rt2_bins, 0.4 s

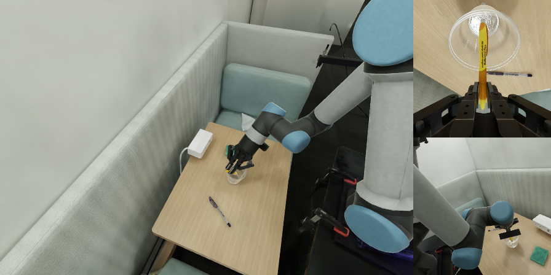R 476 58 124, 21 56 -80, -94 34 -1, 11. Camera 362 502 817, 31 -58 -75, -85 -53 6

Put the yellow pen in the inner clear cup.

0 128 127 126 128 128 128 255
